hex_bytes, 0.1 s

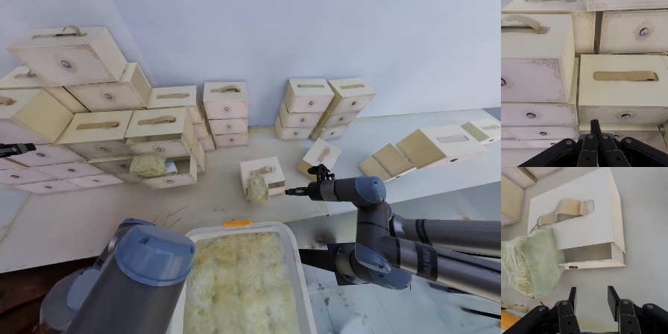R 213 617 221, -49 83 25, 87 46 19, 42. L -651 362 259, -12 68 72, 99 0 17, 0. Camera 785, 4 87 49, 100 -4 0

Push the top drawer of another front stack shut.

80080080080080080084C800800800800800800FFF
